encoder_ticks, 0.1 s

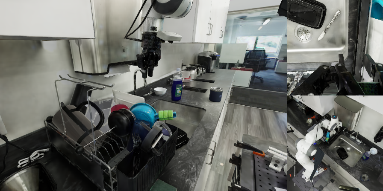R joints -1 4 6 -113 -1 122 6, 592 60 316, 10 0 -100, 3 100 1, 40. Camera 256 568 437, 54 -77 -34, -82 -57 -1
2042,2092,2120,766,2040,3431,2120,40

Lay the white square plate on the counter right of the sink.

2096,2190,2150,873,1993,3407,2227,39
